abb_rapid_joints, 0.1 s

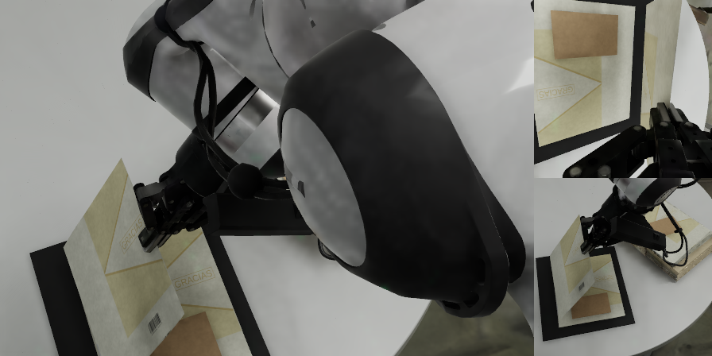R joints 18 28 0 -124 63 138 -48, 493 259 179, -12 58 -80, -18 78 59, 4. Camera 1 217 1032, 54 -9 -84, -17 -98 0
MoveAbsJ [17.6,28.4,-0.1,-123.7,63.1,138.4,-48.0], vmax, fine, tool0;
g_MoveTo 3.9;

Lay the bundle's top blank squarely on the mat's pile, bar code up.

MoveAbsJ [17.4,30.5,0.1,-123.1,64.7,139.9,-48.0], vmax, fine, tool0;
g_MoveTo 0.0;
